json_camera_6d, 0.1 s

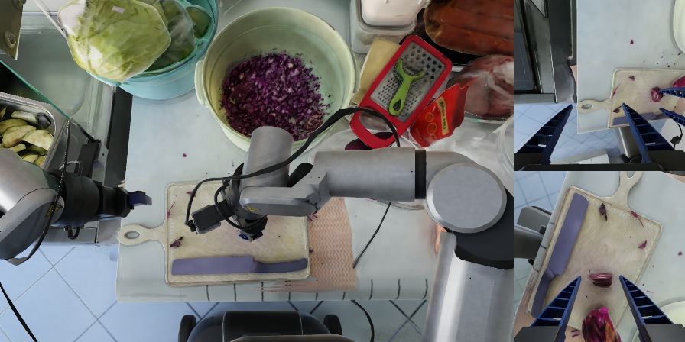R -46 99 844, -24 35 91, -44 -87 22, 72. L -271 77 812, 23 17 96, 97 -17 -20, 97. Camera 895, 0 -24 -97
{"right": {"position": [-0.046, 0.099, 0.844], "rotation": [-0.866, 0.343, -0.363, -0.437, -0.873, 0.218], "gripper": 0.072}, "left": {"position": [-0.271, 0.077, 0.812], "rotation": [-0.132, -0.971, 0.201, 0.965, -0.172, -0.197], "gripper": 0.097}}

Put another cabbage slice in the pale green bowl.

{"right": {"position": [-0.045, 0.102, 0.857], "rotation": [-0.857, 0.359, -0.369, -0.455, -0.864, 0.216], "gripper": 0.072}, "left": {"position": [-0.271, 0.077, 0.812], "rotation": [-0.133, -0.971, 0.200, 0.965, -0.173, -0.196], "gripper": 0.098}}
